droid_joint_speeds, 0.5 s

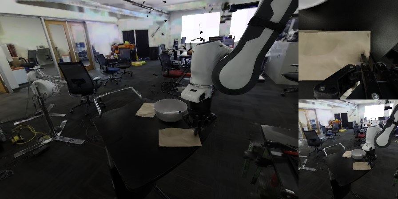R joints -10 16 4 -144 -3 160 -119, 460 -46 27, 0 0 -100, -92 -40 -1, 8. Camera 417 452 401, 41 -81 -42, -90 -44 -5

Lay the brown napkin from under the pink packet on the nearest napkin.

[0.00, 0.00, 0.00, -0.01, 0.00, 0.01, 0.00, 0.54]
